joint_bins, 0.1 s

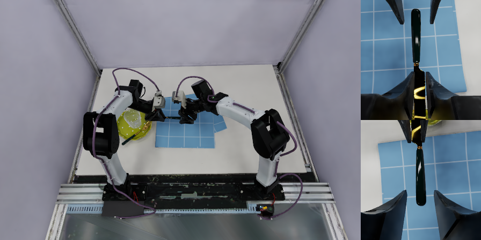R joints 36 110 82 -22 -37 -33, 330 46 122, 6 79 -61, 99 -10 -4, 43. L joints -8 106 79 -58 57 84, 333 136 120, -7 -84 -54, -100 8 0, 16. Camera -162 26 955, 50 3 -87, 0 -100 -3

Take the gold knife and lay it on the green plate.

124 126 130 122 125 124 125 129 126 130 125 129 127 0
